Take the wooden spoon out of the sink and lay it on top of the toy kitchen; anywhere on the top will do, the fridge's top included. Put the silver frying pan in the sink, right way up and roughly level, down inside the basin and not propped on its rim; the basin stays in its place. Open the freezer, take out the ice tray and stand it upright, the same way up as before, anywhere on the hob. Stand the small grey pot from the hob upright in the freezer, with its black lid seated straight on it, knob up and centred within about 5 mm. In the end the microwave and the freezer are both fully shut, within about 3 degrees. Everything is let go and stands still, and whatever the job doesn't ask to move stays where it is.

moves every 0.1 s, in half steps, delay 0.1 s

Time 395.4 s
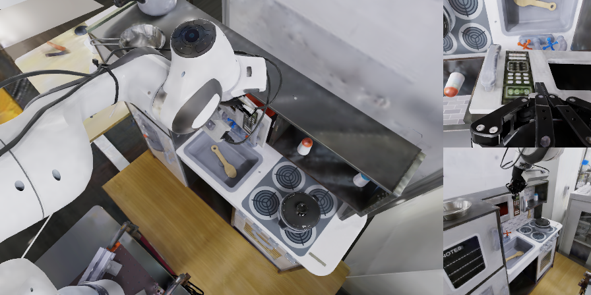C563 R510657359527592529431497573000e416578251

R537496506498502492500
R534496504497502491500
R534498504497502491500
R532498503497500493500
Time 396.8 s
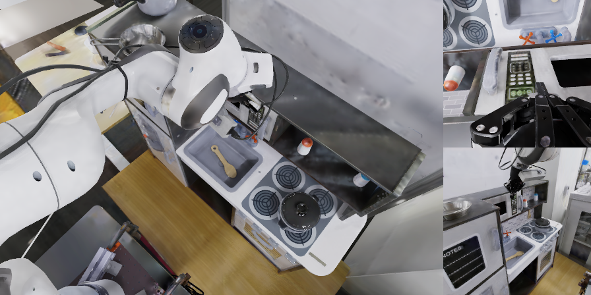C563 R514657361528591529432498574000e419579253

R529496503498500492500
R529496503499500494500
R529496503499500494500
R529496503499500494500
R504500491499500494500
R480504477
R457510488499506497540
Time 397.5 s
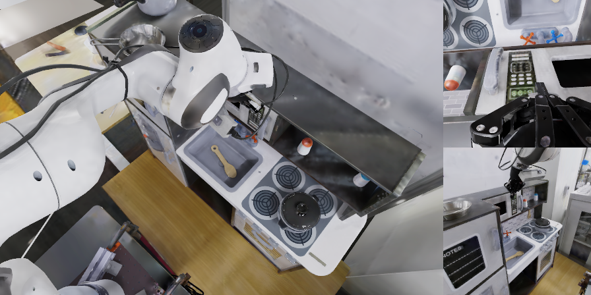C563 R514657361528592529432498574000e419579254

R432516500499510502540
R427530497499520509540
R435542489498530513527
R450554473496538517515
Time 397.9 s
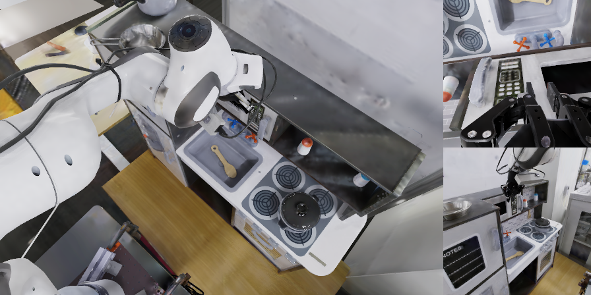C563 R507661364527592528440494580037e418579254

R462562464495542518500
R470566463496544519500
R476568464498544521500
R478570465501544520500
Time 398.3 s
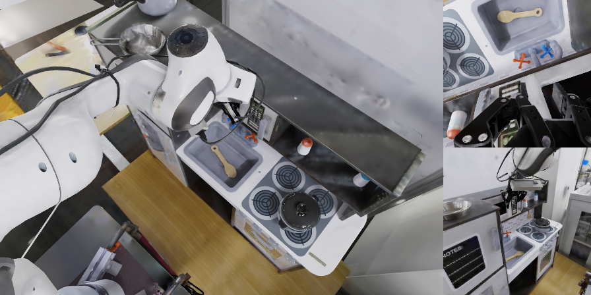C563 R504669361524595523459489590040e418579255

R480568465501546520500
R480568465505546521500
R481568468507546522500
R480568472508546520500
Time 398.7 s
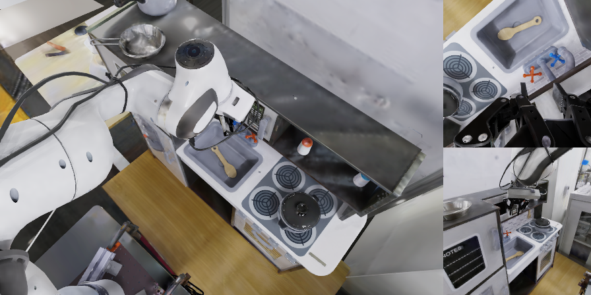C563 R502680358518597518486484598040e421580257

R482570473508548520500
R480572479509548518500
R481574482509548518500
R481574485508548520500
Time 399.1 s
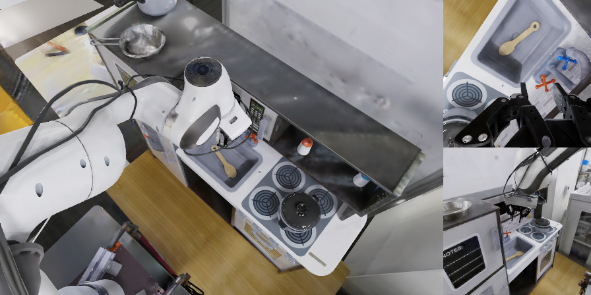C563 R501690356514597518513480597040e423581260

R480576486508548520500
R482576490510548521500
R480578494510546521500
R481580496508546520500
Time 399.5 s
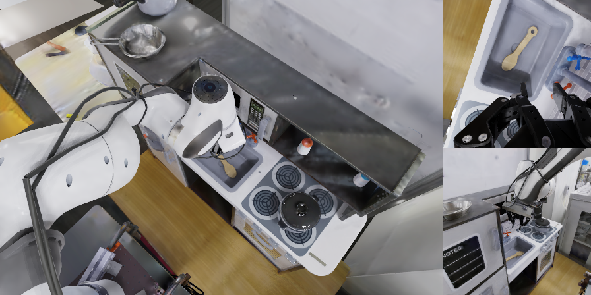C563 R499702356508598520539478589040e427584264

R481582499508546520500
R479582503510548521500
R478584507510546521500
R478558504506532516500
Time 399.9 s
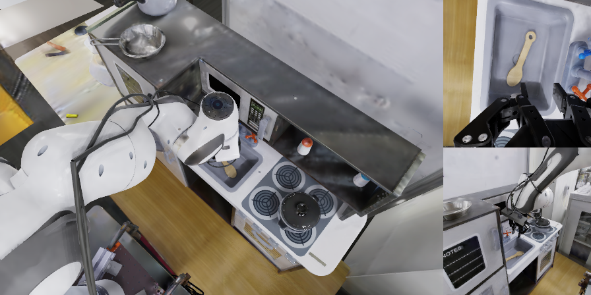C563 R498714358504597523562480576040e432587269

R478552507507528514500
R478544511507526514500
R479540513508526513500
R483532510505520511500
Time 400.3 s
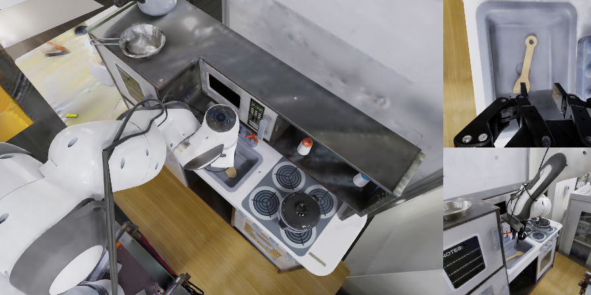C563 R496723359501597525574482565040e435590273

R487528508505516511500
R487522508506514509500
R488518507506512509500
R489516505504510508500
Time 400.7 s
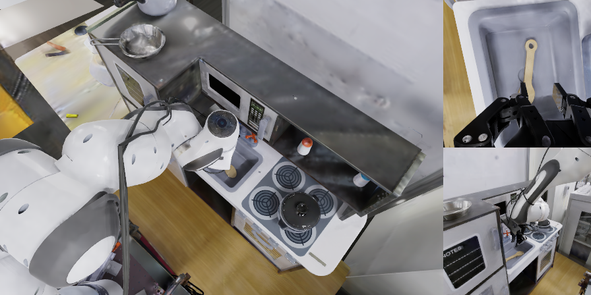C563 R496727360499596527579484559040e438592275

R489516505504510508500
R489514505505510506500
R488514507505510506500
R488510504504506505500
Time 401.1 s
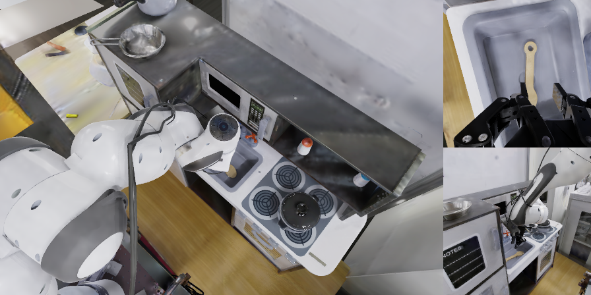C563 R496730361498596528582485555040e439594277

R489504502
R490498500
R489496498
R489494498
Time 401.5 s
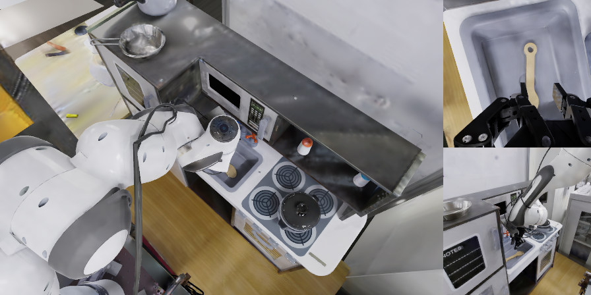C563 R496731362498596529583486553040e440595277

R488496497
R491496496
R493496493
R494496491
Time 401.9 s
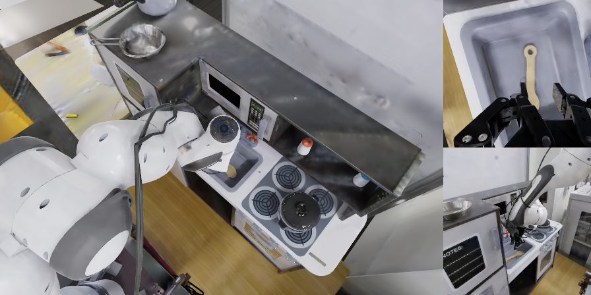C563 R495731363497595530584486552040e440595277

R494498491
R496496492
R496494495
R498494496
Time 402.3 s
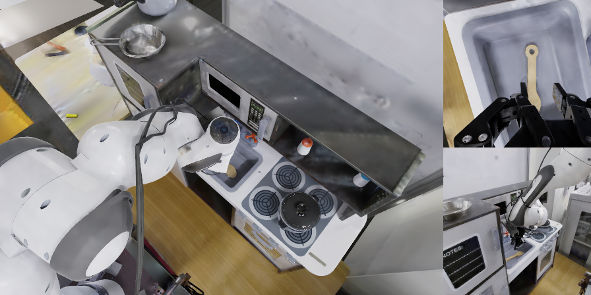C563 R494732362497595530584487552040e440595277

R498494496
R498496499
hold
hold
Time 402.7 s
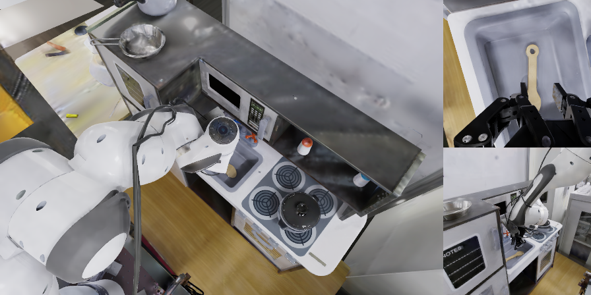C563 R494731361497595530584486553040e440594276

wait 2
R504526498
R508552496
R514574497
R518586502
R520586506500498500500
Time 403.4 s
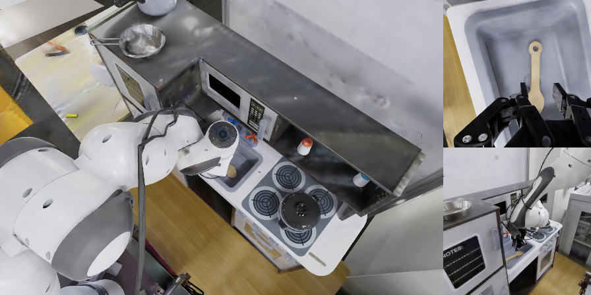C563 R494735360497595530584486553040e441596277

R520570514
R520556521
R520544523
R518536524
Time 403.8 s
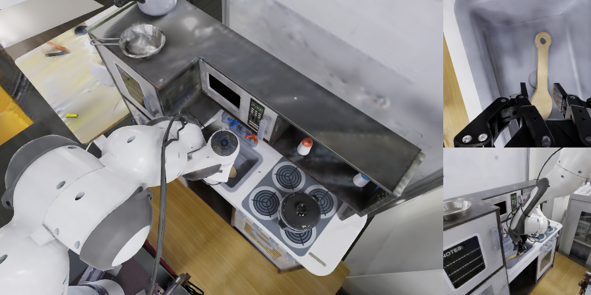C563 R495745359497596529583486554040e446601281

R517534521
R515532520
R516534518
R515534517
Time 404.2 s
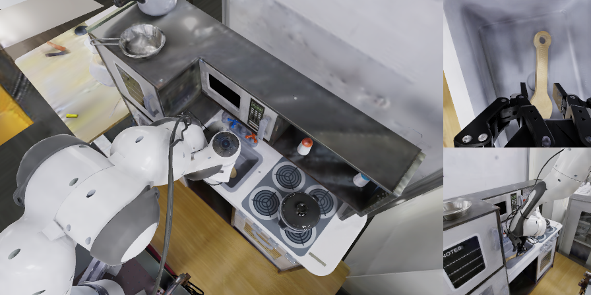C563 R496748360497596529583486554040e448603282

R515532517
R513526516
R513522516
R512516515
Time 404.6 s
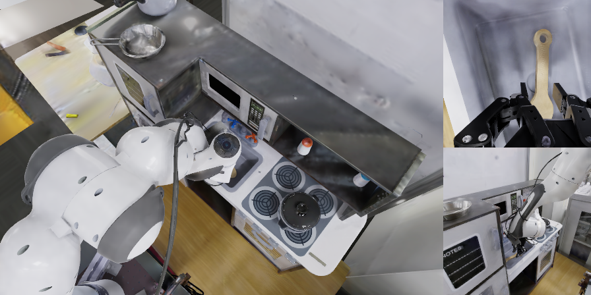C563 R496750360497596529583486554040e449605283

R512514515
R510514514
R510514514
R509514511
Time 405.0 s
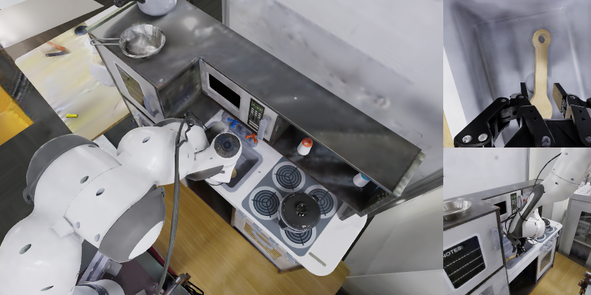C563 R497750361497596529583486554040e450606283

R506512509
R504508505
hold
hold
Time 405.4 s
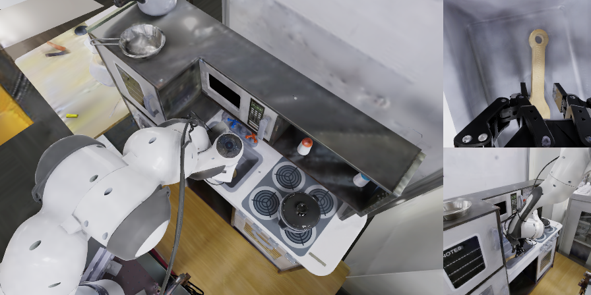C563 R498752362497595530583486554040e451608284

R498494499
R497494498
R498496496
R498496496
R498496496
R498496496
R498496496
R498496496
R499502497
R501508498
R500514500
R502520501
R503526502
R505530503
R505528503
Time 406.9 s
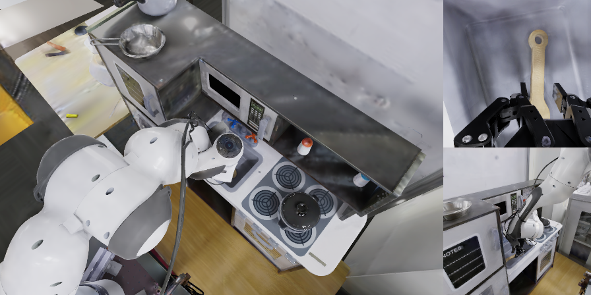C563 R498753362497595530583486554040e451608284

R505522506
R507518507
R506514509
R506514509
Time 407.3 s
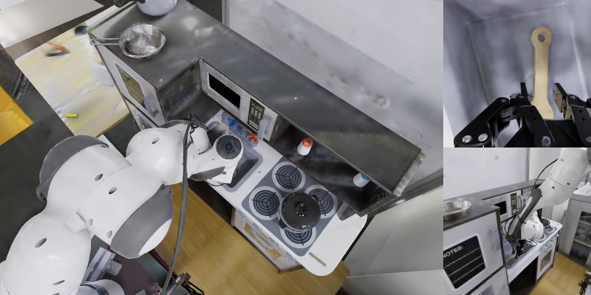C563 R498754362497595529583486554040e452609285

R506514509
R506514509
R505512506
R502508504
hold
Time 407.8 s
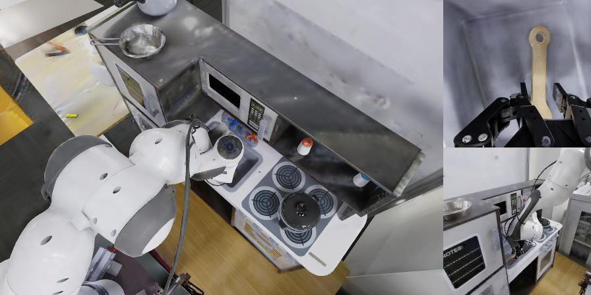C563 R499756363497595530583486554040e453610286

hold
hold
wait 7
R498502499500500500460
R498502499500500500460
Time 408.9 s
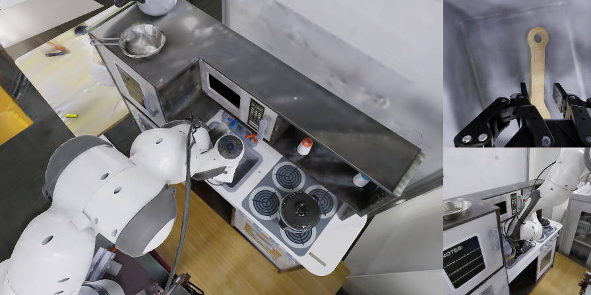C563 R499756363497595530583486554040e453610286

R498502499500500500460
R501500496500500500475
R500494493498500499479
R500494493498500499479
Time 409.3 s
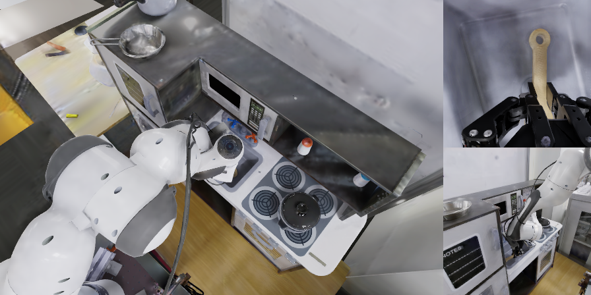C563 R498756363497595530583486554021e452609285

R500494493498500499479
R500494493
R500494493
R500494493
R500494493
R493470488
R490446483
R486420478
R483398479500496500490
R479374474502490501490
R476358467503484502490
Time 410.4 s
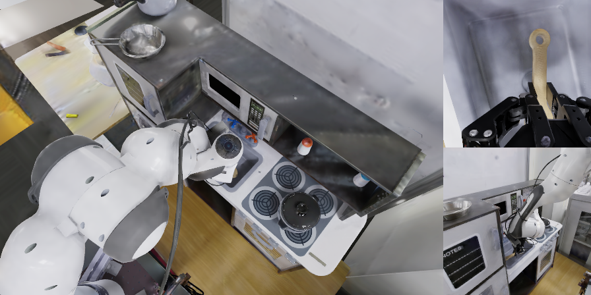C563 R498747361497595530582485555021e448603281

R478344461504480501490
R481334453506476499490
R482328459504478501490
R481324468504482501490
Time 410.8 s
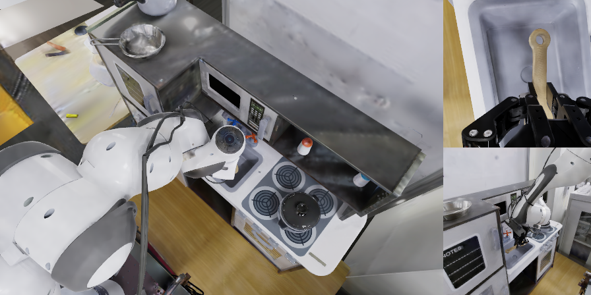C563 R497729357495595532577483562021e441593273

R481324478503486502490
R484328484502488501490
R487332487500492500490
R492334487
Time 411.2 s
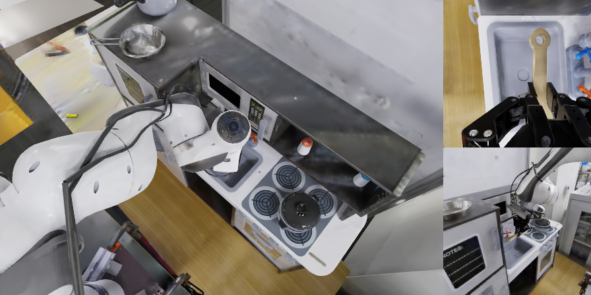C563 R495702355492593535572481567021e428583261

R496334492
R499332497
R502332501
R502332504
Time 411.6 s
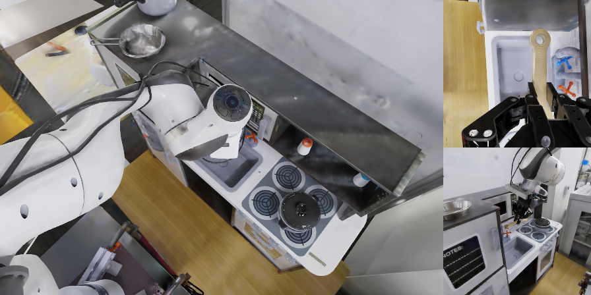C563 R493679355491593536571481568021e419579253

R502334511496500499490
R502336518
R500342532493500500490
R497346544493500500490
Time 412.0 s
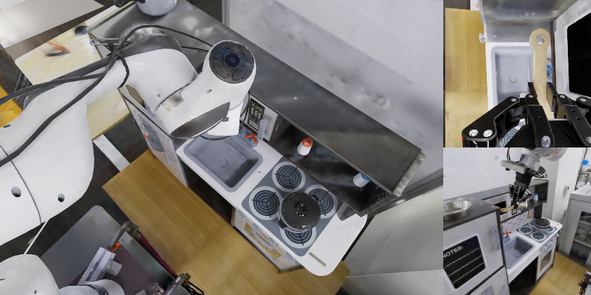C563 R492656359491593536570481569021e415578250

R490362571491498499490
R486380595491496499490
R486420609490494500490
R491452613490494500490
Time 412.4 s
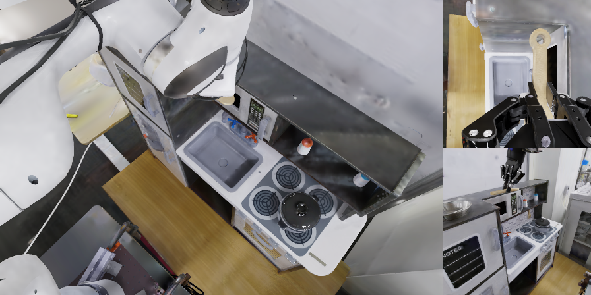C563 R487637369490593535567481571021e418579254

R498476610490494500490
R508486578492498502490
R504488575493498500490
R501488576491498499490
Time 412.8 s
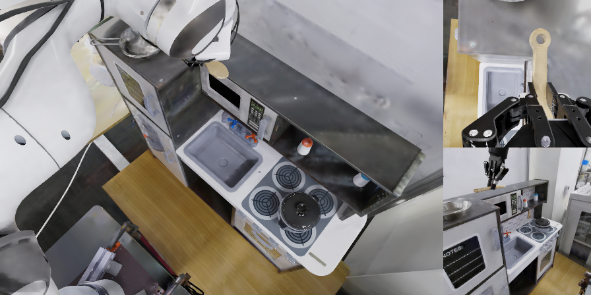C563 R485637383487594532564483575021e425583263

R493484585491498499490
R494484569492500497490
R498496567494500498490
R502504557494500498490
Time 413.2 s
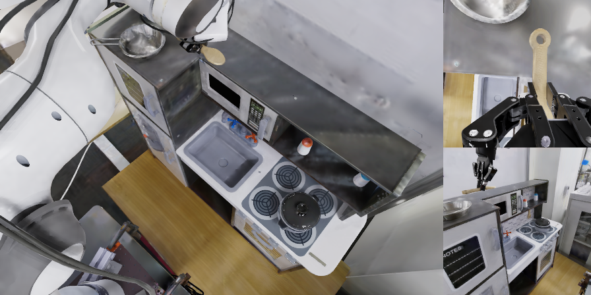C563 R482637394486594530561484577021e430587270

R504508551494500498490
R504506544494502498490
R507508532494504498490
R509508518494504498490
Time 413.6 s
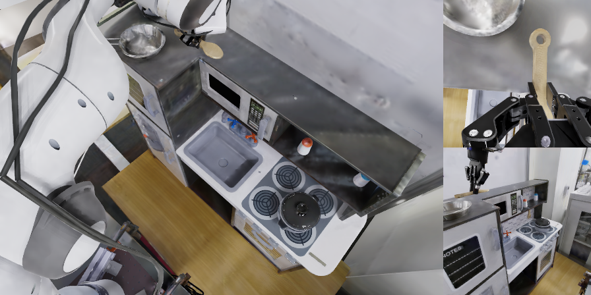C563 R481641401485594529559485579021e433591276

R510508510495506497490
R511506505495506497490
R509504504496506495490
R508504506496506495490
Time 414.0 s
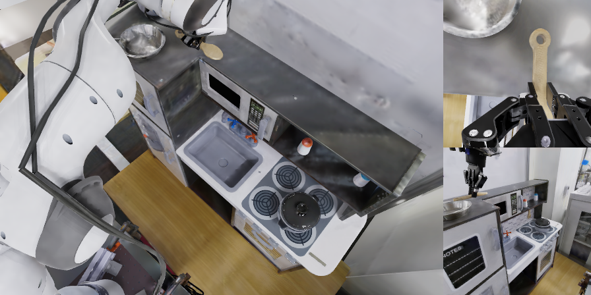C563 R481644402484595528559486579021e434592278

R508506506496506495490
R508506506496506495490
R509502504496506495490
R509498504499506494490
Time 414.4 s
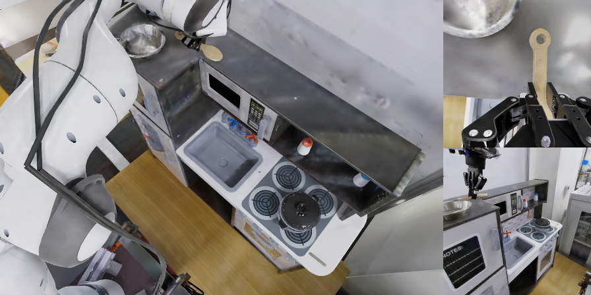C563 R481646402484595527559487580021e434593278

R511494502499506494490
R509492501499506494490
R508492498498506496490
R508492498496506495490
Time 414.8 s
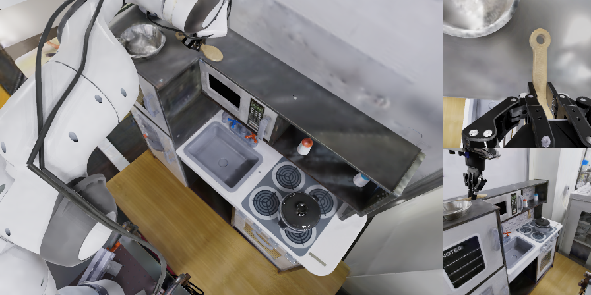C563 R481646403485595528559486579021e434593278

R507492500498506496490
R504490501
R503490502
R502492501
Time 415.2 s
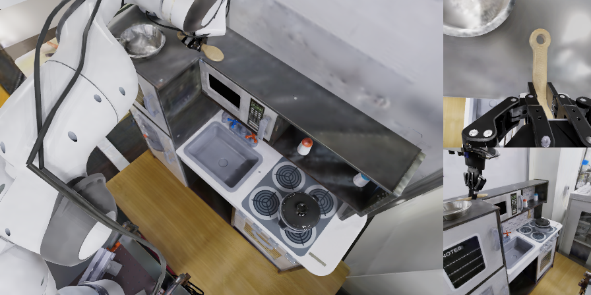C563 R482645403487595527561486578021e434593279

R501496498
hold
hold
hold
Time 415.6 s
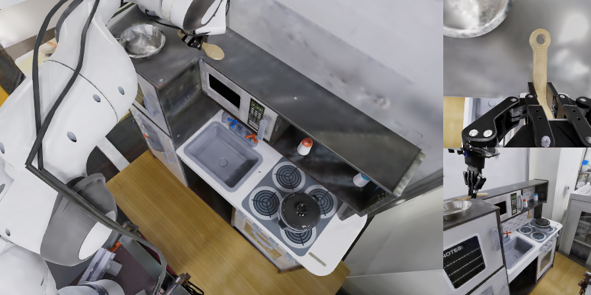C563 R482645403487595528561486578021e434593279

R498500499500498500519
R498500499500498500519
R498474499500498500519
R497448498500498500513
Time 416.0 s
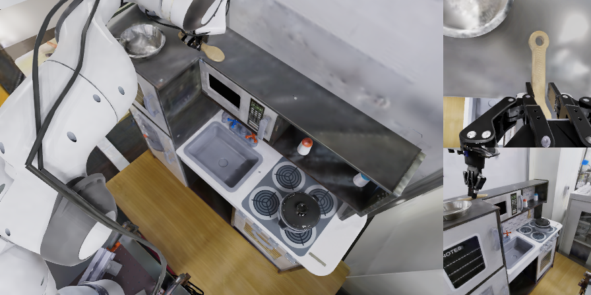C563 R482644403487595528561486578039e434593279

R472434498498490499509
R448430498498482499508
R423448499498474499508
R409466499499468497500
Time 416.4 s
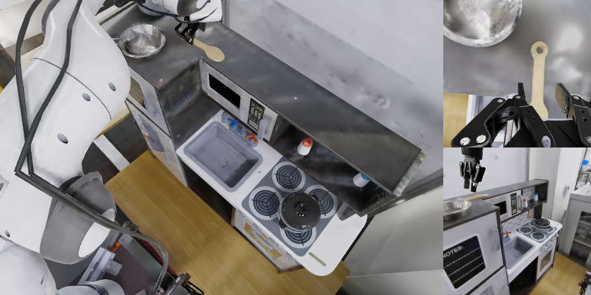C563 R476634402486595526557486581048e433592279

R407480495499466497500
R407486490499464497500
R406490485499464497500
R406490482499464497500
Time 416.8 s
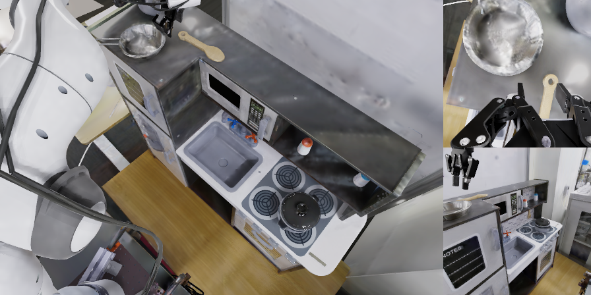C563 R461631403482596524543486589048e429591278

R404490481499462497500
R403490480499462497500
R404490481499462497500
R403490482499464497500
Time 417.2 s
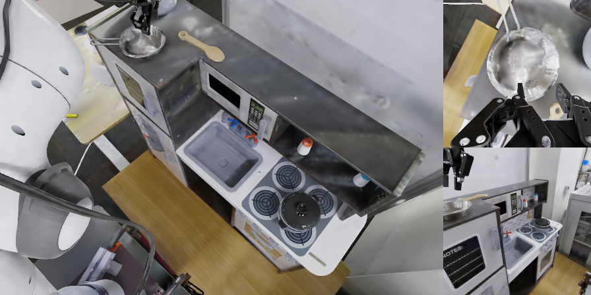C563 R447628402480596520526486595048e425589277

R408490483501464498500
R418492483501468498500
R435494485501472498500
R448496484500476500500
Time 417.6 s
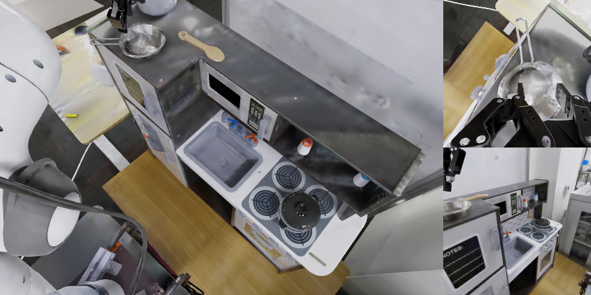C563 R433626402478596517512485598048e422588277

R457498485500480500500
R463500487500482500500
R469498489500484500500
R473498489500486500500
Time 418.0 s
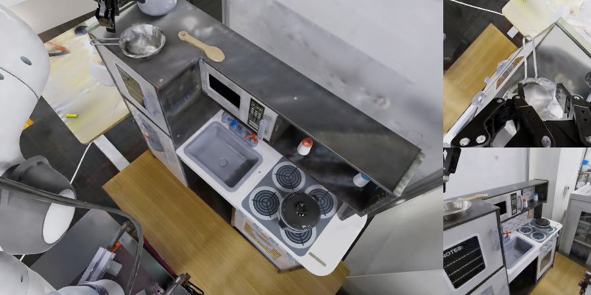C563 R427625401477596515504486599048e421587276

R478498490501486498500
R480498491501488498500
R480498491501488498500
R480498491500488500500
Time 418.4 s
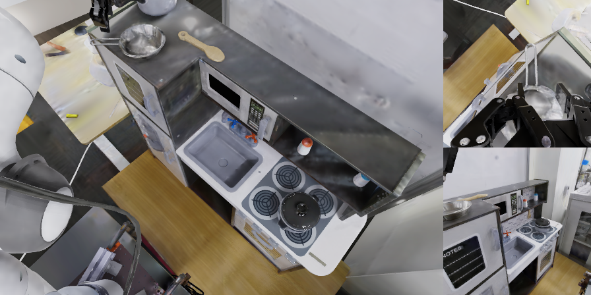C563 R424625401477596514501485599048e420587276

R487498491500490500500
R493500493500492500500
R497500493501494498500
R500498493501494498500
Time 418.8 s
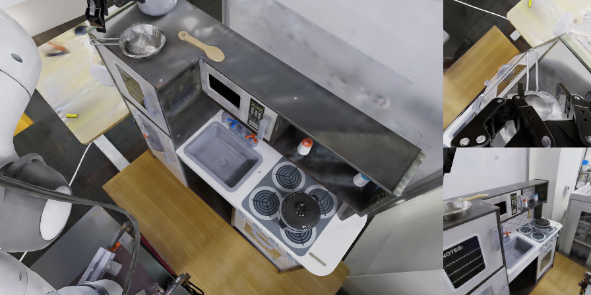C563 R422625400477596513499486599048e419587276

R500498493501494498500
R500500493501494498500
R500500493
R501502496
R501502496
